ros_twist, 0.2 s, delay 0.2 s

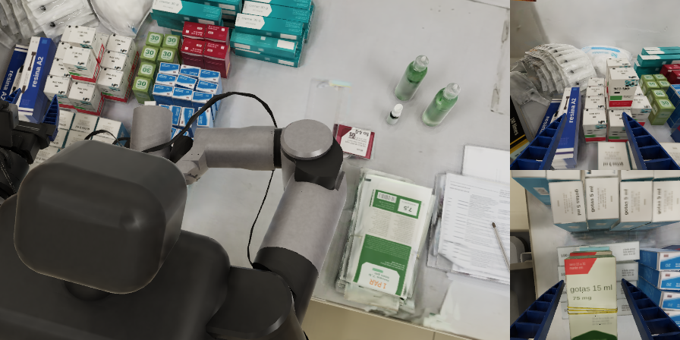R 236 97 106, 1 27 -96, 100 -2 0, 76. L 338 340 174, 96 6 -27, 6 -100 0, 72. Camera -39 -217 1338, 28 7 -96, 25 -97 0

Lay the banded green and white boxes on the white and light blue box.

right_twist: {linear: {x: 0.001, y: 0.000, z: 0.008}, angular: {x: 0.00, y: 0.00, z: 0.00}}
right_gripper: {position: 0.082}
left_twist: {linear: {x: 0.000, y: 0.000, z: 0.000}, angular: {x: 0.00, y: 0.00, z: 0.00}}
left_gripper: {position: 0.073}
